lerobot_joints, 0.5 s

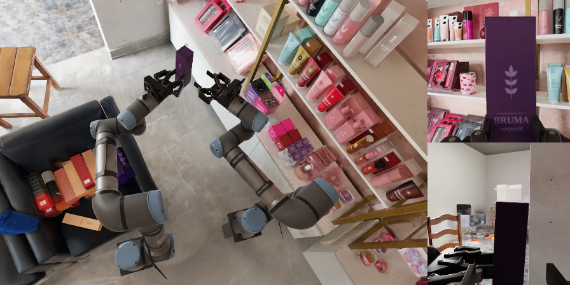R joints -67 -83 -106 8 103 0, 577 -145 628, 81 58 0, 58 -81 0, 76. L joints -93 -107 -87 18 37 -4, 643 -72 588, 57 -82 5, -82 -57 0, 45. Camera -45 82 1520, 34 -21 -92, -26 -96 12
{"right_j1.pos": -67.5, "right_j2.pos": -82.6, "right_j3.pos": -105.7, "right_j4.pos": 8.1, "right_j5.pos": 103.0, "right_j6.pos": -0.3, "right_grip.pos": 87, "left_j1.pos": -92.8, "left_j2.pos": -107.1, "left_j3.pos": -86.6, "left_j4.pos": 18.2, "left_j5.pos": 37.3, "left_j6.pos": -4.0, "left_grip.pos": 52}

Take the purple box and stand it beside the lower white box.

{"right_j1.pos": -65.5, "right_j2.pos": -92.4, "right_j3.pos": -96.4, "right_j4.pos": 8.8, "right_j5.pos": 101.0, "right_j6.pos": 3.2, "right_grip.pos": 79, "left_j1.pos": -92.8, "left_j2.pos": -107.0, "left_j3.pos": -86.7, "left_j4.pos": 18.1, "left_j5.pos": 37.3, "left_j6.pos": -3.8, "left_grip.pos": 6}
